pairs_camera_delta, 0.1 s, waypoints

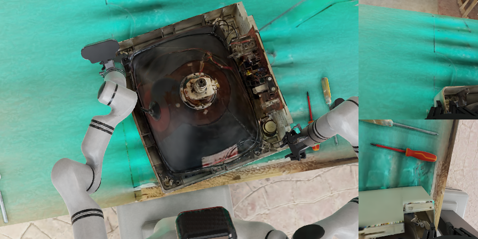R 320 91 1315, -22 33 92, 36 90 -24, 26. L -195 -191 1353, -12 -42 90, 96 -27 0, 19. Camera 1449, 8 -8 -99

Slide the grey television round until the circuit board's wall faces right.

R: position x=+12 y=-5 z=+0 rotation rx=-0.1 ry=+0.9 rz=-0.6 grip=+1 | L: position x=+2 y=-1 z=-1 rotation rx=+0.0 ry=+0.0 rz=+0.1 grip=-2
